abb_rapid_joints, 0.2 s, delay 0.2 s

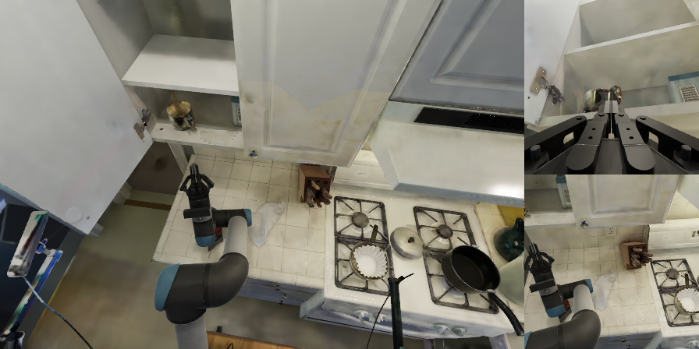R joints -169 -50 90 -268 -87 2, 622 273 428, 65 18 74, 26 -97 1, 1. Camera 155 -43 1186, 53 8 -84, 15 -99 0
MoveAbsJ [-168.7,-50.4,90.0,-267.8,-87.1,2.4], vmax, fine, tool0;
g_MoveTo 1.1;

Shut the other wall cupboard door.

MoveAbsJ [-152.7,-41.5,75.4,-263.5,-86.1,4.4], vmax, fine, tool0;
g_MoveTo 0.0;
